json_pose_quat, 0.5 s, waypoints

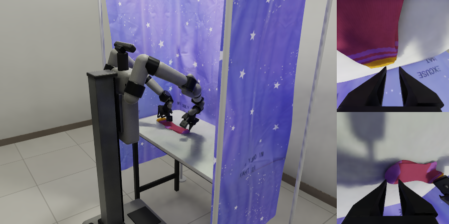R 439 -10 36, 3 34 -94, -39 87 30, 29. L 408 276 38, -16 59 -80, -97 8 25, 29. Camera -733 -1428 823, 55 76 -34, 81 -58 0
{"right": {"position": [0.439, -0.010, 0.036], "rotation": [0.050, -0.193, 0.966, 0.166], "gripper": 0.029}, "left": {"position": [0.408, 0.276, 0.038], "rotation": [0.138, -0.616, 0.720, 0.288], "gripper": 0.029}}

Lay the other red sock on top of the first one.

{"right": {"position": [0.444, -0.043, 0.112], "rotation": [0.052, -0.191, 0.967, 0.159], "gripper": 0.088}, "left": {"position": [0.407, 0.252, 0.113], "rotation": [0.137, -0.613, 0.722, 0.289], "gripper": 0.088}}
